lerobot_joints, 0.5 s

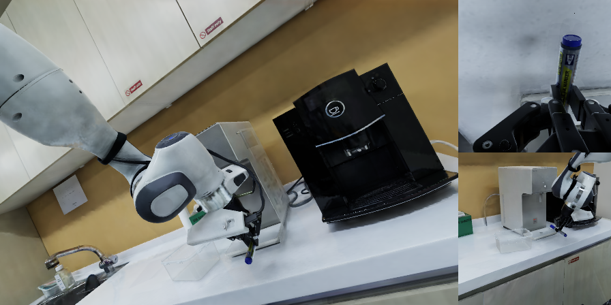R joints 23 8 -21 -141 57 173 -51, 568 -41 58, 46 7 -88, 3 100 9, 18. Camera 35 -305 273, 93 36 3, 34 -83 -45
{"j1.pos": 22.6, "j2.pos": 8.1, "j3.pos": -21.3, "j4.pos": -140.6, "j5.pos": 57.3, "j6.pos": 172.9, "j7.pos": -50.8, "grip.pos": 20}

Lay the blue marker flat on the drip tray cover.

{"j1.pos": 50.7, "j2.pos": 11.2, "j3.pos": -46.1, "j4.pos": -143.3, "j5.pos": 30.7, "j6.pos": 179.4, "j7.pos": 8.2, "grip.pos": 0}
